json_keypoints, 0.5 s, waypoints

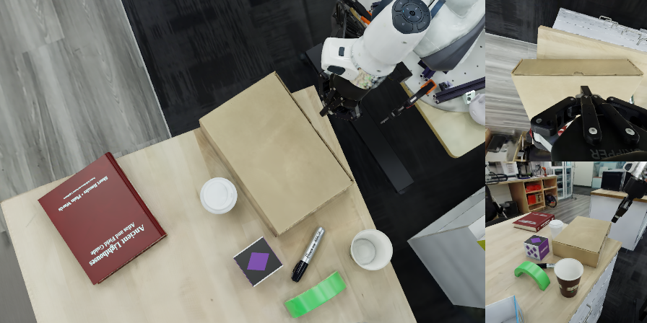R 428 94 162, 34 2 -94, -4 100 0, 0. Camera 770 309 1350, -11 -18 -98, -85 52 0
{"arm": {"points": [387.2, 91.8, 275.3, 428.5, 83.8, 162.5, 427.6, 103.8, 162.5]}}

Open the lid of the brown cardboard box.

{"arm": {"points": [384.5, 92.3, 239.5, 425.9, 84.4, 126.7, 425.0, 104.6, 126.8]}}
